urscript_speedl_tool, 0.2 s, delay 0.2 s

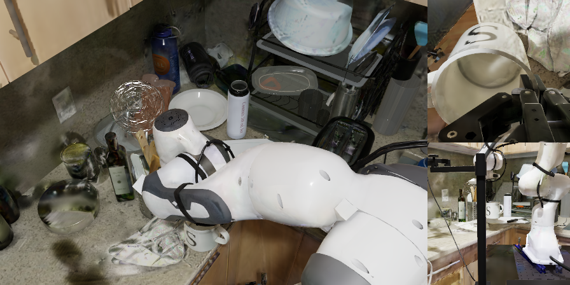R -56 880 578, 7 100 5, -71 1 71, 6. Camera 1206, 0 73 68, 100 0 0

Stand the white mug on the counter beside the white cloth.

speedl(in_tool([0.135, 0.047, -0.019, 0.02, 0.00, 0.04]), a=5)
rq_move(254)
